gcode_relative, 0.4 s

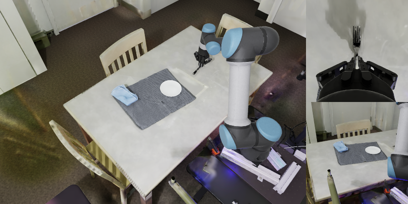R 591 -293 40, -1 1 -100, -99 -14 1, 8. Camera -32 759 1162, 44 -42 -80, -69 -72 0

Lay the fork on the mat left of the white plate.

G91 G1 X0.2 Y0.2 Z-0.5 A0.0 B0.0 C0.0 S0.0
